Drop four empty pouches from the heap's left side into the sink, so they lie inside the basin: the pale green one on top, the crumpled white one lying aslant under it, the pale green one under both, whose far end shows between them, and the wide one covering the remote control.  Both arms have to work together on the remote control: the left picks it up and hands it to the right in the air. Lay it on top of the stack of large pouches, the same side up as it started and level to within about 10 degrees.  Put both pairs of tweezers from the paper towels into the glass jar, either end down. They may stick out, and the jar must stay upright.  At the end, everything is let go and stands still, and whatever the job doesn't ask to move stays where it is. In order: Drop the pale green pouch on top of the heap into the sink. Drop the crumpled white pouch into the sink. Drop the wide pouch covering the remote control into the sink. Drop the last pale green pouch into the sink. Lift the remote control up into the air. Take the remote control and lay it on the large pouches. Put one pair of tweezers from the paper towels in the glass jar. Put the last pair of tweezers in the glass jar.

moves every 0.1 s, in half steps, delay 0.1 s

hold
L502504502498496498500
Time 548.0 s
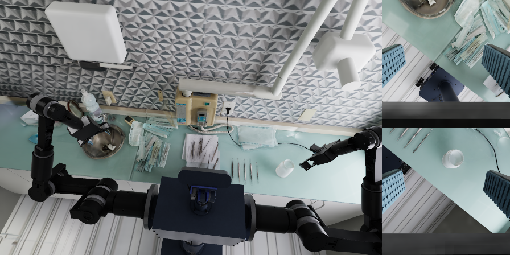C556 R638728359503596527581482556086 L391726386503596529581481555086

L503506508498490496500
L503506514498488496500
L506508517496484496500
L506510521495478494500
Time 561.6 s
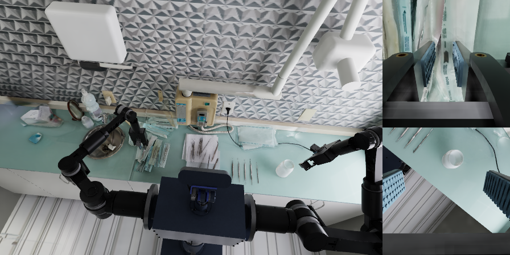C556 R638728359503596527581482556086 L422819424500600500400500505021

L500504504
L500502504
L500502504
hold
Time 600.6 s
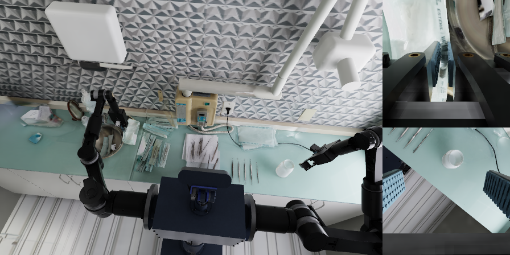C556 R638728359503596527581482556086 L385812455500600500402500517009

L449452453500530500500
L443452458500530500500
L440454464500530500500
L438454468500530500500
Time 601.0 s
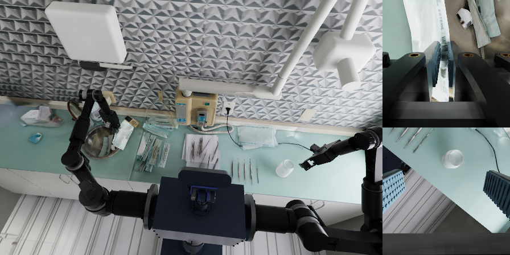C556 R638728359503596527581482556086 L375803446500600500408500538009

L437454472500530500500
L435456477500530500500
L452470485500520500500
L469482493500510500500
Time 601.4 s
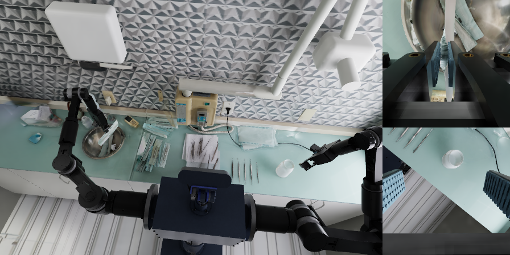C556 R638728359503596527581482556086 L361793440500600500419500559009

L475486495500510500500
L477488496500510500500
L479488496500510500500
L483488496500508500500
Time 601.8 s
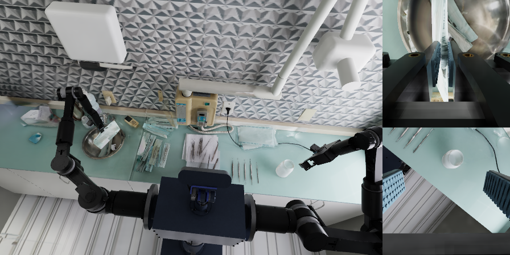C556 R638728359503596527581482556086 L357791440500600500424500565009

L486492497500506500500
L486492497500506500500
L486492497500506500500
L488494499500506500500
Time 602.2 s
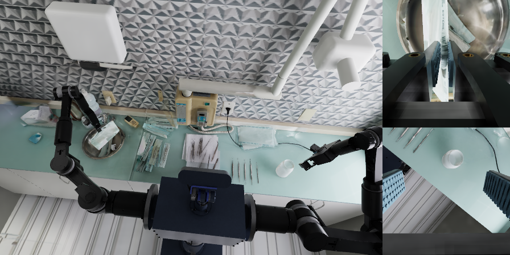C556 R638728359503596527581482556086 L354789439500600500428500570009

L490494499
L490494499500504500500
L490496499
L492496499500504500500
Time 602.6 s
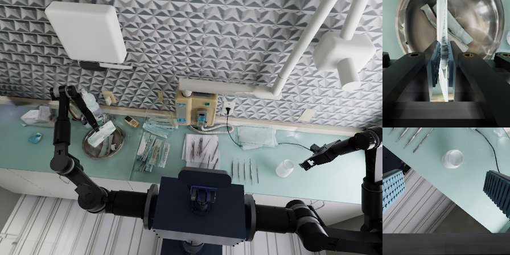C556 R638728359503596527581482556086 L351788439500600500430500571009

L494496499
L494496499500502500500
L494496501500504500500
L494496501
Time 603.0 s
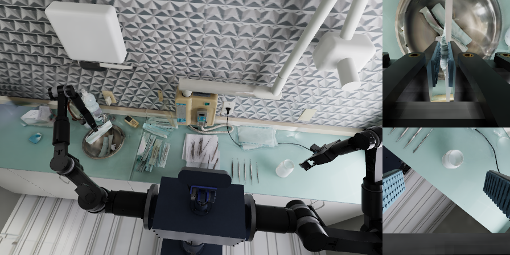C556 R638728359503596527581482556086 L350787438500600500432500573009

L496498498
L496498498500502500500
L496498500
L496498500500502500500
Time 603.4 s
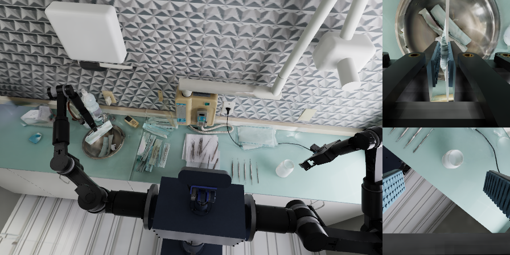C556 R638728359503596527581482556086 L349786438500600500433500574009

L496498498
L496498500500502500500
L496498500
L496496500500502500500
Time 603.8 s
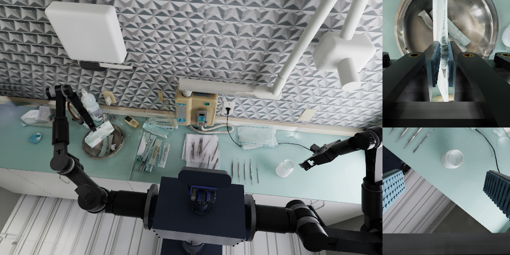C556 R638728359503596527581482556086 L348786438500600500434500575009

L496496498
L496498498500502500500
L496498500
hold
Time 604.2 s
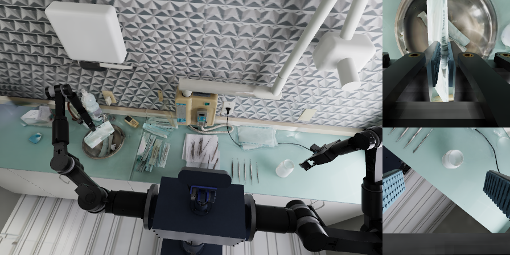C556 R638728359503596527581482556086 L347785438500600500435500576009

hold
hold
hold
hold
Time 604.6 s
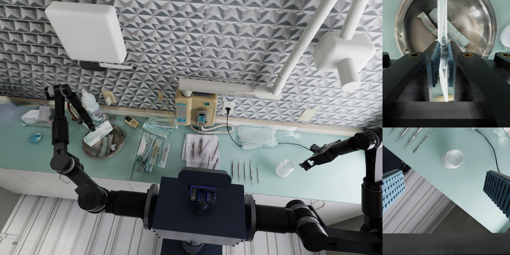C556 R638728359503596527581482556086 L347785438500600500435500576009

hold
hold
hold
hold
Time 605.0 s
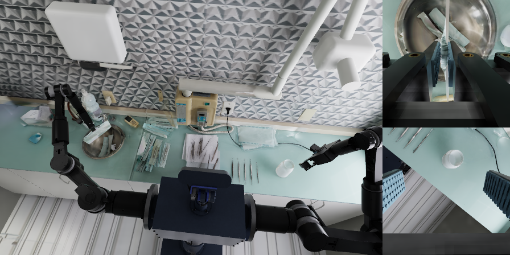C556 R638728359503596527581482556086 L347785438500600500435500576009

hold
hold
hold
hold
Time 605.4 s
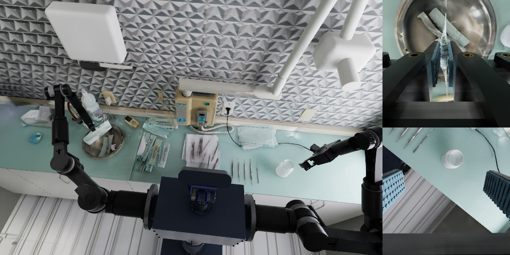C556 R638728359503596527581482556086 L347785438500600500435500576009

hold
hold
hold
hold
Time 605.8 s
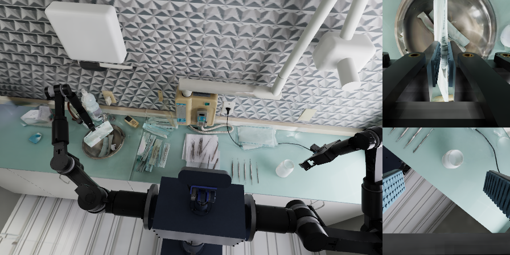C556 R638728359503596527581482556086 L347785438500600500435500576008

hold
hold
hold
hold
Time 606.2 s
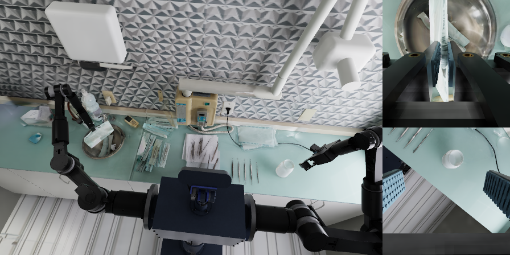C556 R638728359503596527581482556086 L347785438500600500435500576008

hold
hold
hold
hold
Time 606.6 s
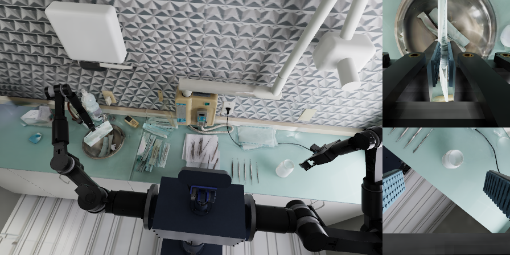C556 R638728359503596527581482556086 L347785438500600500435500576008

hold
hold
hold
hold
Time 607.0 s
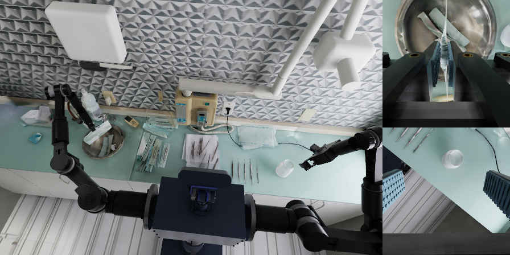C556 R638728359503596527581482556086 L347785438500600500435500576008

hold
hold
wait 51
L500500500500502500515
L500500500500502500515
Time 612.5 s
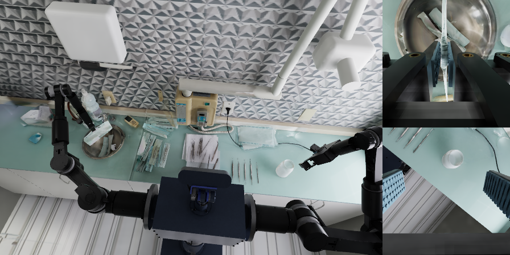C556 R638728359503596527581482556086 L347785438500600500435500576011

L500500500500500500512
hold
hold
hold
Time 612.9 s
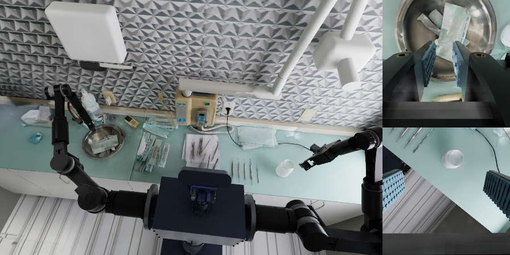C556 R638728359503596527581482556086 L347785438500600500435500576021

hold
hold
hold
hold
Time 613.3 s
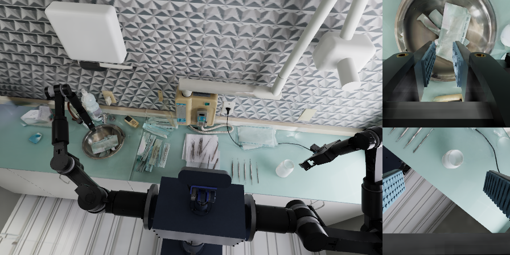C556 R638728359503596527581482556086 L347785438500600500435500576021

hold
hold
L504502500
L513506505500496500500
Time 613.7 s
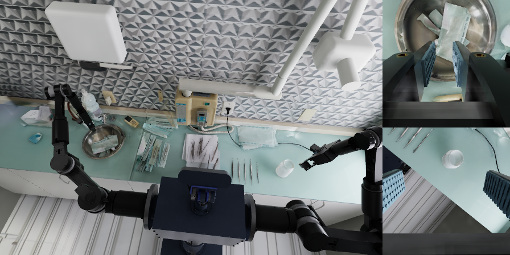C556 R638728359503596527581482556086 L347785438500600500435500576021

L523512510500490502500
L533520513500488504500
L546526515500486504500
L556530516500484502500
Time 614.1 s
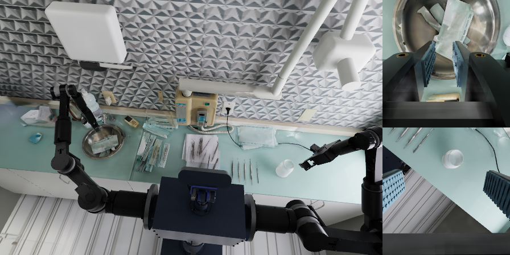C556 R638728359503596527581482556086 L353789441497600500428498569021

L566536515500482502500
L574540514500480504500
L582544512502478504500
L589546505502478502500
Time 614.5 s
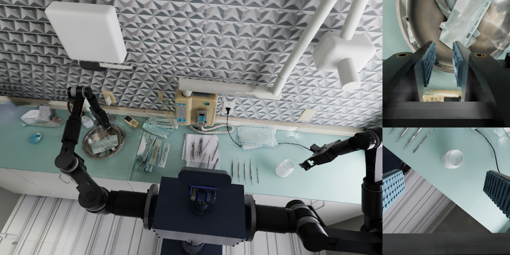C556 R638728359503596527581482556086 L367796444495600501418496557021

L593548500502478500500
L596548496502478498500
L595548490500478498500
L595548486500478498500
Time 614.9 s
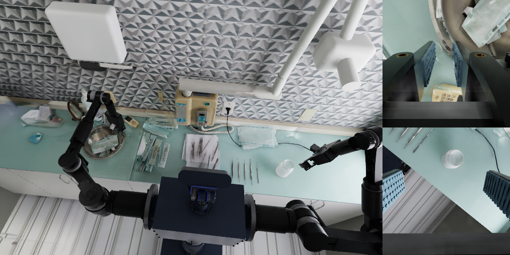C556 R638728359503596527581482556086 L389807444496600501408495538021

L592544480500480498500
L586540477500482496500
L578536476500484496500
L566530477500486496500
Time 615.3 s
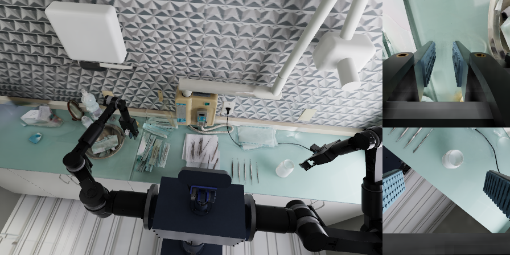C556 R638728359503596527581482556086 L406815440498600501403497525021

L554524480500488496500
L541516484500492498500
L523510490500496500500
L508504497
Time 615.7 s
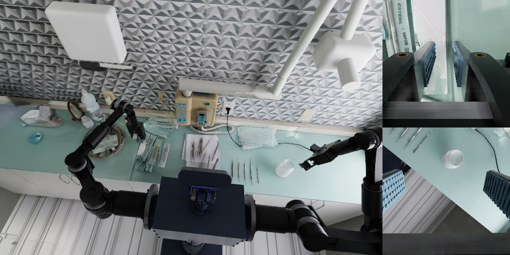C556 R638728359503596527581482556086 L417820436500600501401500517021

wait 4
L500502498
L500504498
L498504498500498500500
L500504496
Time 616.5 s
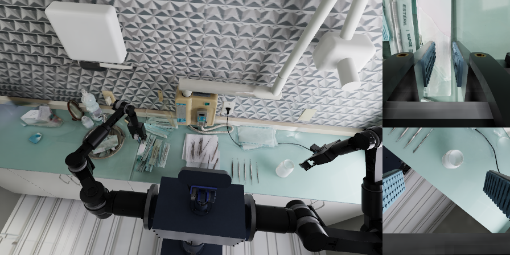C556 R638728359503596527581482556086 L418820436500600501401500517021

L500504498
L500504500
L500506500
L500506500
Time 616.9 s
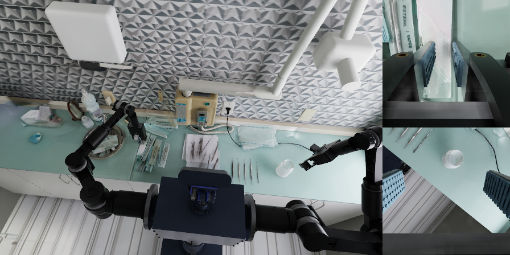C556 R638728359503596527581482556086 L418821435500600501401500516021

L500504498
L500504498
L500506500
L500506500
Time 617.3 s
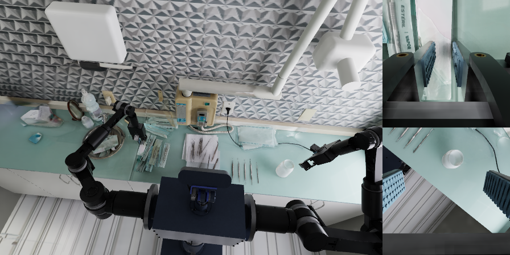C556 R638728359503596527581482556086 L418822435500600501401500516021

L500504500
L500506500
L500506500
L500504498
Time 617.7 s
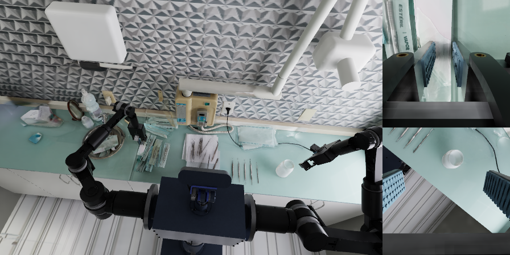C556 R638728359503596527581482556086 L418823435500600501401500516021

L500504498
L500506500
L500506500
L500500500
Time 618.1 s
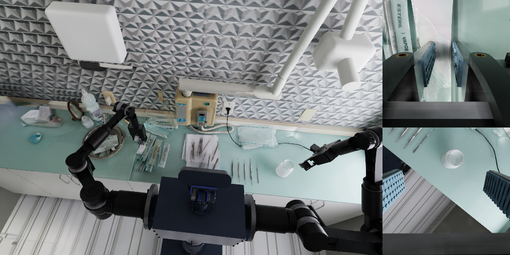C556 R638728359503596527581482556086 L418824435500600501401500516021

L500500500
L500500500
L500496500
hold
L500500498
L500502498
L502502498500500500487
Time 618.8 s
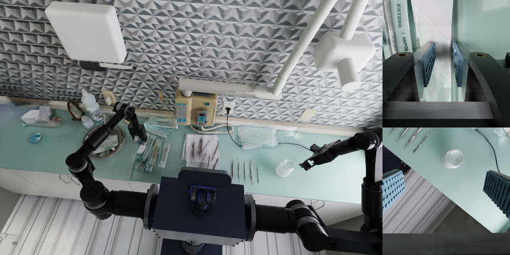C556 R638728359503596527581482556086 L418824435500600501401500516021

L500500500500500500487
L500500500500500500492
hold
hold
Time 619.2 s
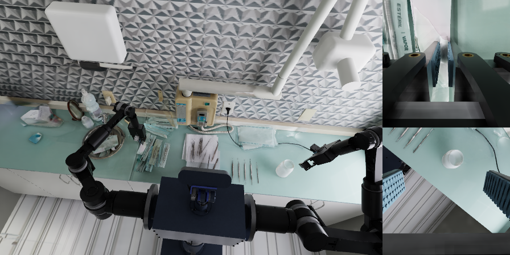C556 R638728359503596527581482556086 L418824436500600501401499516008

hold
L500490500
L500482500
L496474500
L494468501
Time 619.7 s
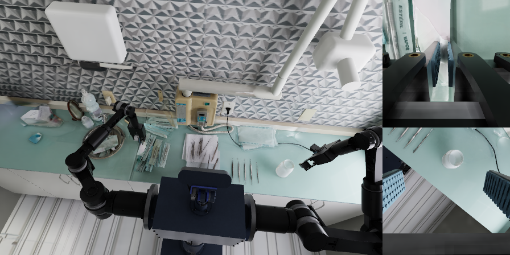C556 R638728359503596527581482556086 L417822435499600501401499516008

L486466501
L476468502
L484482502
L496496500
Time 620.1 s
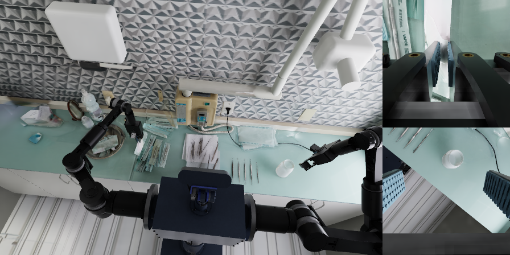C556 R638728359503596527581482556086 L414815436499600501401499516008

hold
hold
hold
L486498503
L449496515
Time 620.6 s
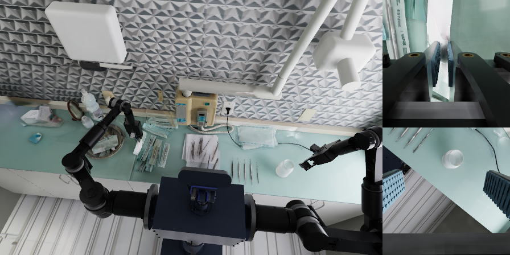C556 R638728359503596527581482556086 L413815436500600501401499516008

L402494526
L360492529
L333490521
L322488508
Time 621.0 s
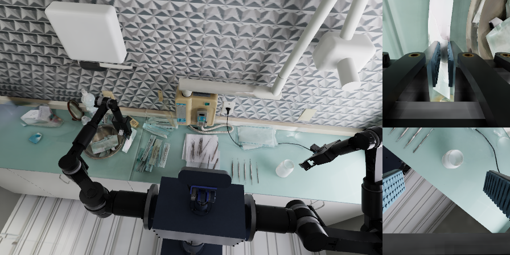C556 R638728359503596527581482556086 L390814441499600501402499518008

L329486496
L348488486
L384490482
L430494485
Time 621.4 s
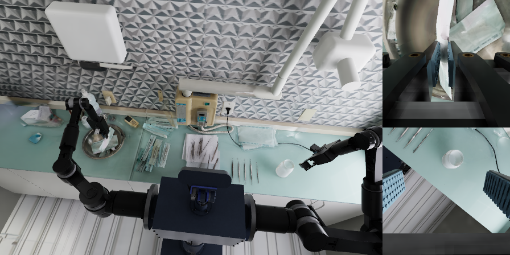C556 R638728359503596527581482556086 L355811439499600500402499517008

L473498495
hold
hold
hold
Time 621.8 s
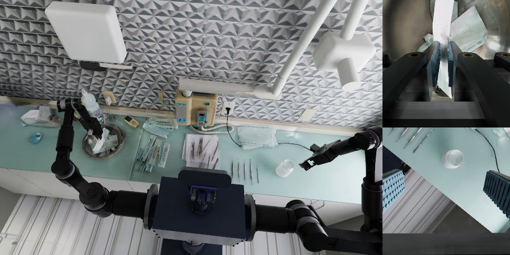C556 R638728359503596527581482556086 L349811438499600500401499516008

hold
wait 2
L500500500500502500515
L500500498500502500515
L500500500500500500511
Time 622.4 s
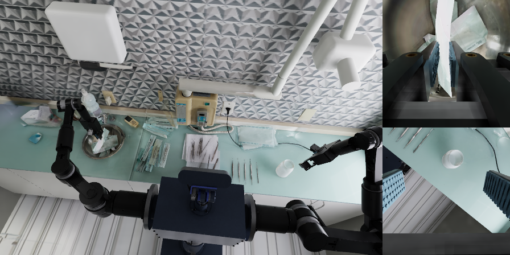C556 R638728359503596527581482556086 L349811438499600500401499517016

hold
hold
hold
hold
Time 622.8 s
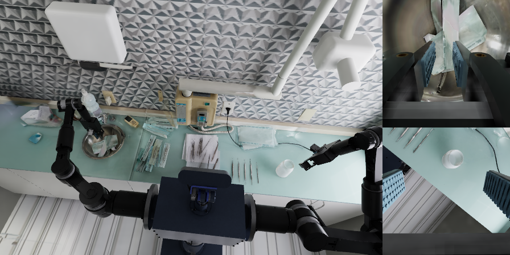C556 R638728359503596527581482556086 L349811438499600500401499517021

L526474517504484502540
L552448535510468503540
L563438542515468505537
L560438540515468505518
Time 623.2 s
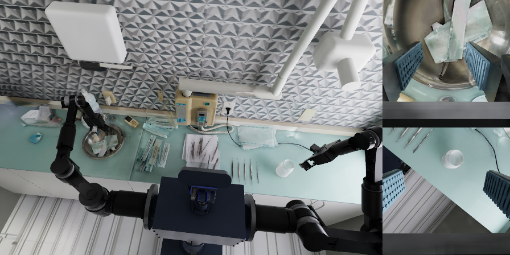C556 R638728359503596527581482556086 L357803443498600505400498500057

L533466523506484503508
L507492505
hold
hold
